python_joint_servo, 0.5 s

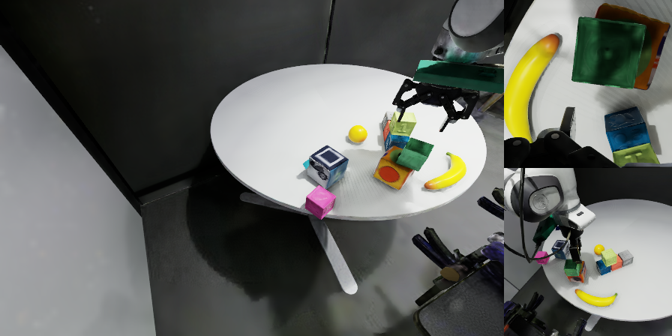R joints 11 17 -14 -141 12 156 46, 479 -39 160, -1 2 -100, 86 52 0, 88. Camera 217 516 524, 66 -24 -71, -42 -90 -8
arm.servo_j([0.195, 0.300, -0.251, -2.452, 0.202, 2.726, 0.802])
arm.gripper.move(0.088)

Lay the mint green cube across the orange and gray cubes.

arm.servo_j([0.286, 0.223, -0.297, -2.555, 0.142, 2.759, 1.008])
